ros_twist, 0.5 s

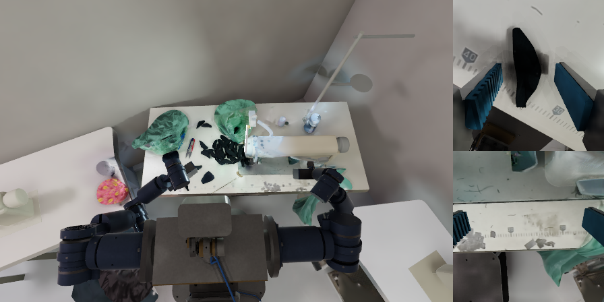R 314 -429 135, 32 1 -95, -2 -100 -2, 92. L 314 159 22, 0 0 -100, 58 -81 0, 42. Camera 1 -37 1238, 37 -2 -93, -4 -100 1

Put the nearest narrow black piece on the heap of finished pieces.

right_twist: {linear: {x: 0.000, y: 0.000, z: 0.000}, angular: {x: 0.00, y: 0.00, z: 0.00}}
right_gripper: {position: 0.092}
left_twist: {linear: {x: -0.002, y: -0.002, z: -0.008}, angular: {x: 0.00, y: 0.00, z: 0.00}}
left_gripper: {position: 0.041}
